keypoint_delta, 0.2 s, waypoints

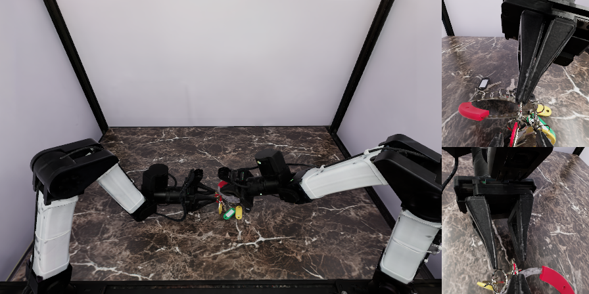R 10 562 441, -85 48 24, 15 -22 96, 2. L -30 590 442, 98 18 11, 11 -2 -99, 27. Camera 656, 0 65 76, 100 0 0

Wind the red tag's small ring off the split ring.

R500500500501499504499501496 L503505509501478499502499487
